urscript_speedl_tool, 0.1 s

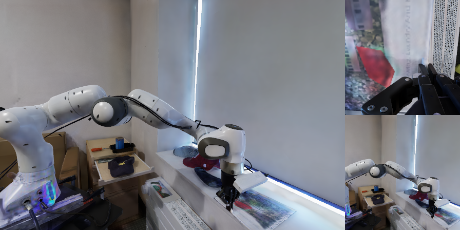R 250 456 609, 6 100 6, -90 8 -44, 8. Camera 476, 0 12 99, 100 -2 0

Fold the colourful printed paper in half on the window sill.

speedl(in_tool([0.000, 0.000, 0.000, 0.00, 0.00, 0.00]), a=5)
rq_move(254)
